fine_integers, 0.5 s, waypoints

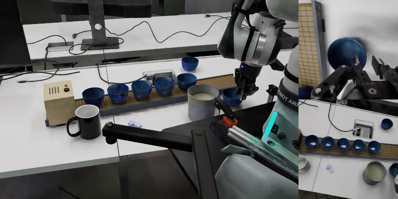R 383 -156 70, 18 -1 -98, -98 7 -18, 30. Camera -384 528 667, 79 -30 -54, -36 -93 0
38273,-15633,7002,-20552,21990,-2048,2963

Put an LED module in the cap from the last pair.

38669,-10309,14218,-18765,23906,-1537,2982
